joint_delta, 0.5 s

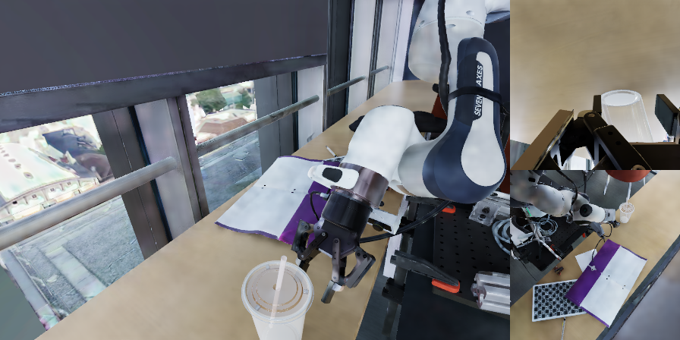R joints -35 55 43 -138 -44 192 -41, 454 303 46, 14 66 -73, -97 22 1, 52. Camera 325 586 414, 58 -70 -42, -80 -60 -9

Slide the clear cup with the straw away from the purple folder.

R481534515521483479477499
